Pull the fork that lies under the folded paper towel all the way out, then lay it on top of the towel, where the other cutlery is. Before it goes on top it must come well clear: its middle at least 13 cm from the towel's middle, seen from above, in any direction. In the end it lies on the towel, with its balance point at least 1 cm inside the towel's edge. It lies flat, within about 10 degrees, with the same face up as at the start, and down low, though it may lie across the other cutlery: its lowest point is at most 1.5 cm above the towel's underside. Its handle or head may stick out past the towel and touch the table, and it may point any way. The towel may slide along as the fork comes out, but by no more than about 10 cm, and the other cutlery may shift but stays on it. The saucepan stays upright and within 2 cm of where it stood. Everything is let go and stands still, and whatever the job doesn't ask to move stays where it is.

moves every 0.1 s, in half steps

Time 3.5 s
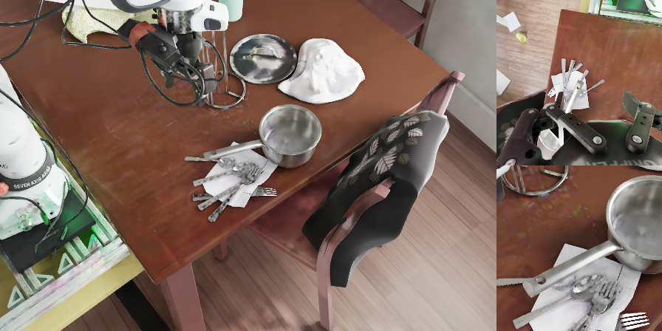C558 R466736434496596473426515565088e359644412

R515514494502506498500
R531526489506514495500
R552544482509524493487
R568556475511530491487
R570560475511532491490
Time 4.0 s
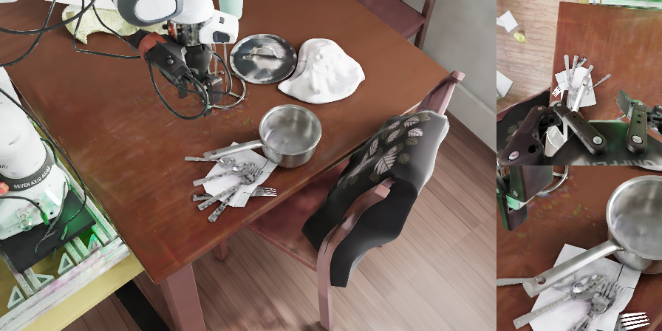C558 R473741431497597477432515572075e363643413

R574562474513534491492
R576560478513536491492
R578556478513536491494
R582556475513536491491
R584558475513536491491
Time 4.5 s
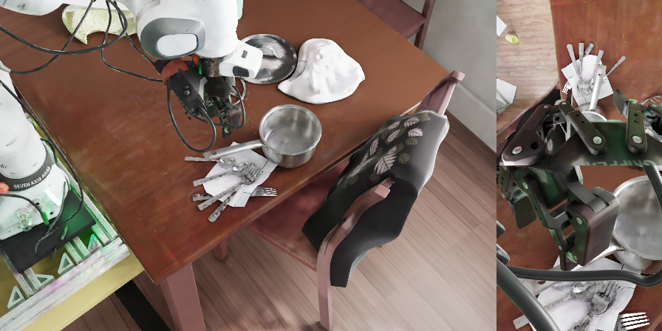C558 R485752427500599486448512585061e375642418

R582556473511536491494
R584558473511536491492
R586558473511536491492
R584558473511534491493
R585560471511538491492
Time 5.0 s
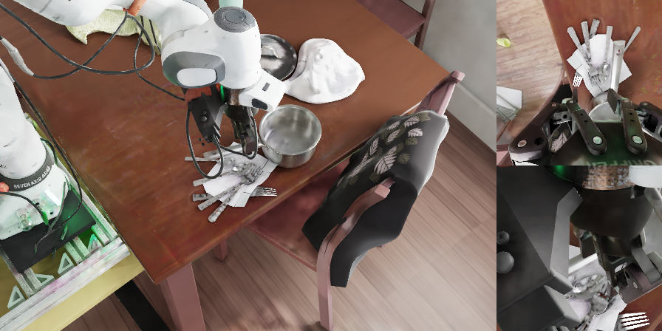C558 R498763423503600494467507594049e389644423

R585562471513540489492
R574552474511534491494
R570558475509532491494
R568562477509532491494
R556550482507526493495
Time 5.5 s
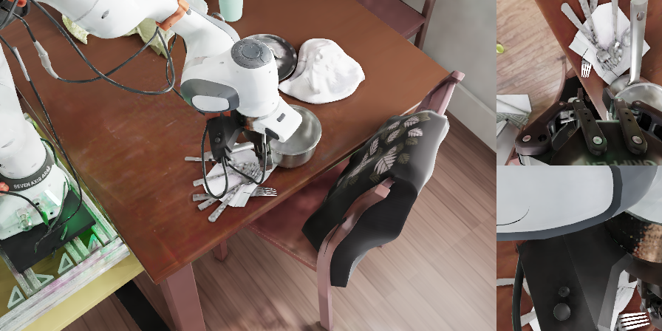C558 R509774419508600500487501599035e402648428

R544560483506516495500
R537562488502508496500
R531564491
R527558493
R525546493
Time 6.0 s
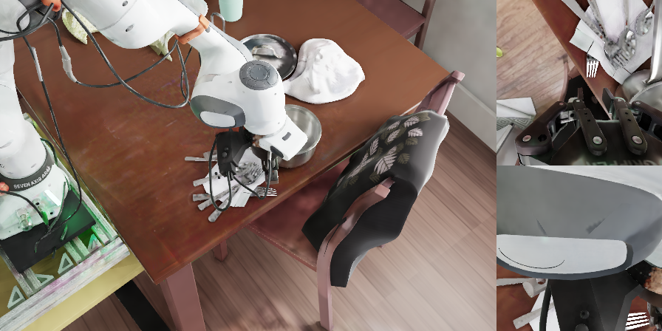C558 R513786418509600500493501600035e411653431

R521536494
R518528496
R514524497
R512520497
R512520497
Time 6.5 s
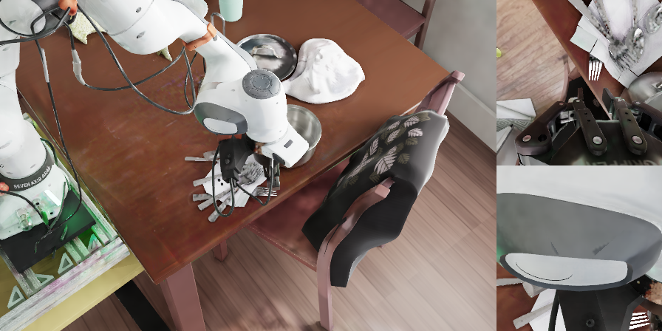C558 R514791417509600499493501600035e415656432

R512518497
R512520499
R512514499
R512510499
R512504497
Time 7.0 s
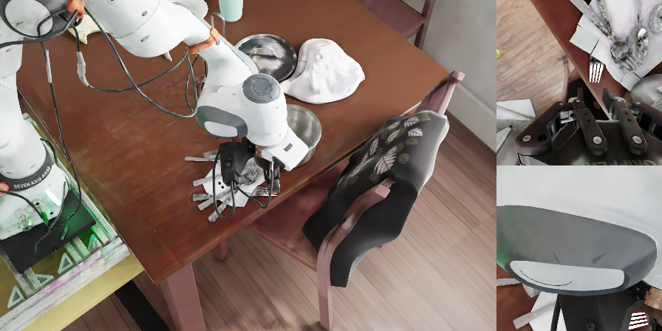C558 R514794417509600499493501600035e417657433

R510500497
R510498497
R510498497
R508498497
R506500499
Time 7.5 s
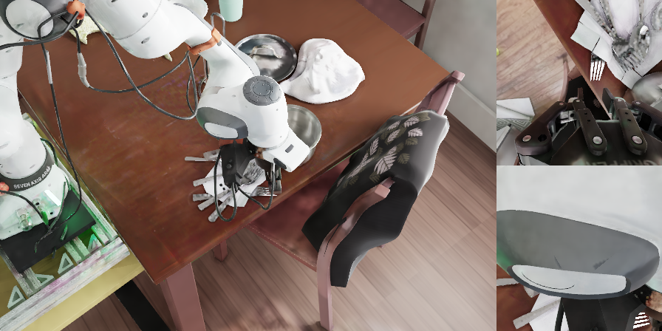C558 R515794417510600500493501600035e418657432

hold
hold
hold
hold
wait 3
R496520502
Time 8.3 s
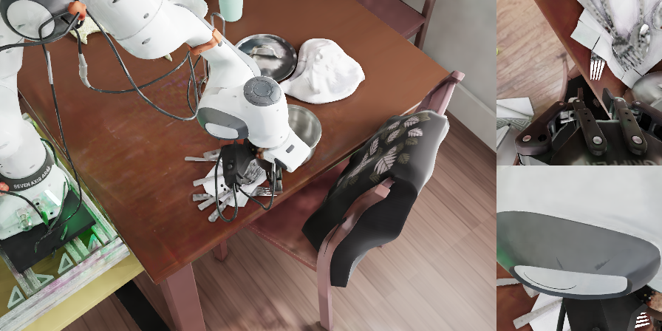C558 R516794417510599500492500600035e418658432

R493542509500502500500
R491540507
R489548507
R489546507
R489542507
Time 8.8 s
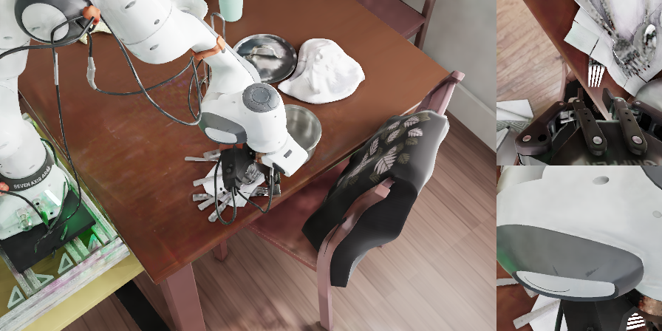C558 R515801419510599500493500600035e422660433

R490530505
R490522503
R492516501
R494514501
R494514499
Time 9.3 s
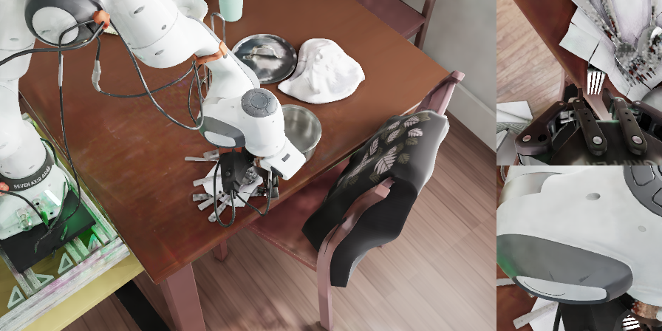C558 R514806420510599500493500600035e424663434

R494516499
R494516499
R496516500
R496516500
R498512500
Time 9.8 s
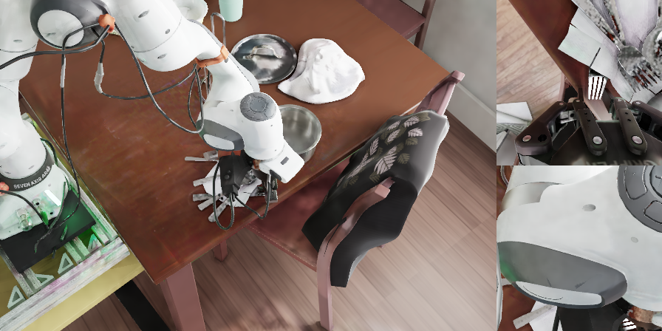C558 R514809419510599500493500600035e426664434

R498506500
R498506500
R496506500
R496506500
R496506500
R496506500
R496506500
R496502500500502502495
R496498500500502502495
R496498498500502502466
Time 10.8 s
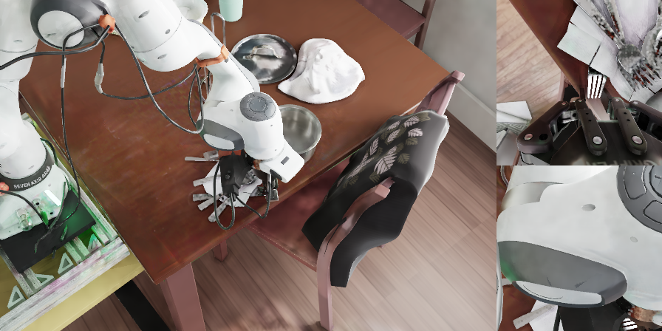C558 R514809420511599501493500600030e426664434

R494496499500502502470
R494496499500502502473
R494498497500502502478
R494498497500502502478
R494498497500502502478
R494498499
R494498499
R494498499
R494498499
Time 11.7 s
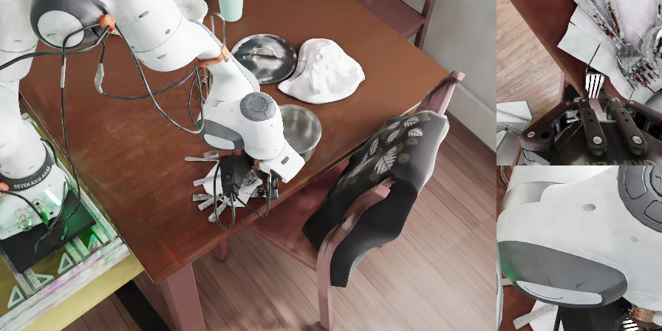C558 R514809420511599501493500600022e426664434

R511498493500506502490
R529498489500510500490
R549498485500514498490
R567498485500516498490
R583498489500514498490
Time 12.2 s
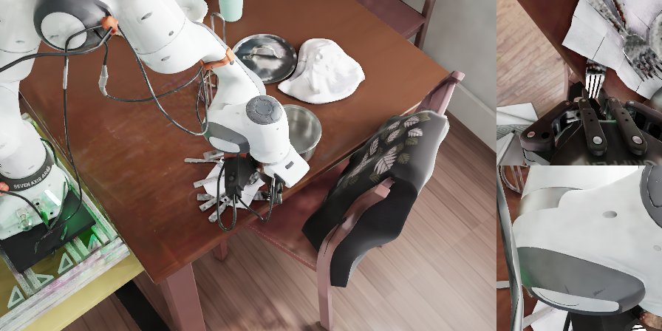C558 R518808417511599500500500600022e428666434

R596500492500510498490
R606500497500508498490
R615502500500506498490
R591502503
R591494503500502496490
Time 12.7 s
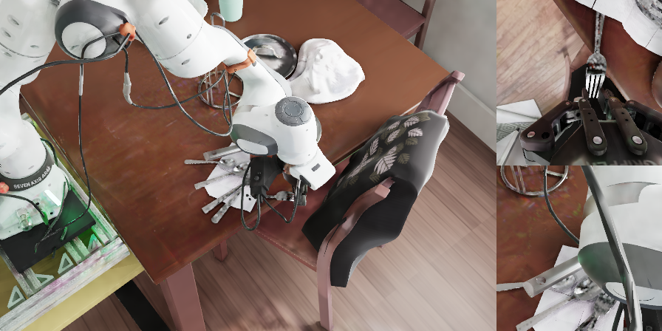C558 R533808416511599500505499600022e434672434

R591484505499500492490
R585462505498500478490
R575444506496500464490
R563426507497500454490
R550414513499500448490
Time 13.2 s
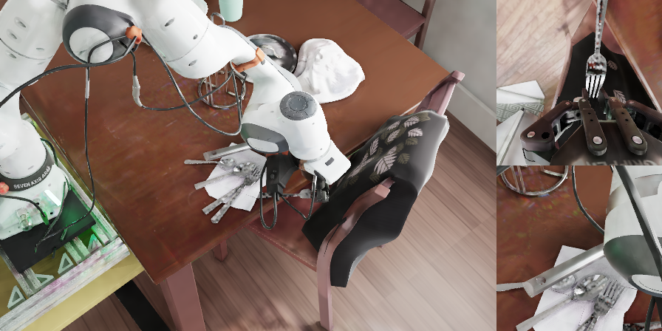C558 R547802415528596497507501600022e435674434

R536404514499496448490
R526398513497496448490
R517406510497494454490
R509416509496494462490
R499440506497494476490
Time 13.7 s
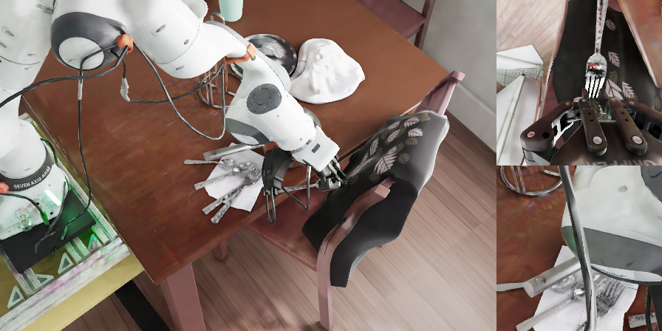C558 R554788416554584497508499600022e432670429

R494458505497494486490
R492472505497496492490
R493478507497496494490
R493480509497496494490
R493480509496496496490
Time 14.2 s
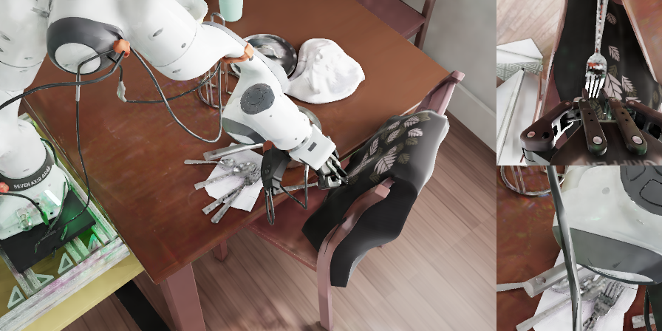C558 R555786416557582497507499600022e432669426

R493482507498496496490
R492486505
R494492505
hold
hold
